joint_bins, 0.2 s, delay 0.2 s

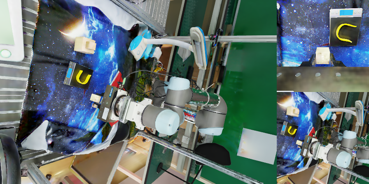R joints -4 -71 82 -102 -90 8, 624 74 110, 0 0 -100, -20 -98 0, 30. Camera 1069 -52 650, -81 10 -58, -59 -17 79

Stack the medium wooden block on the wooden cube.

110 135 114 134 128 99 0
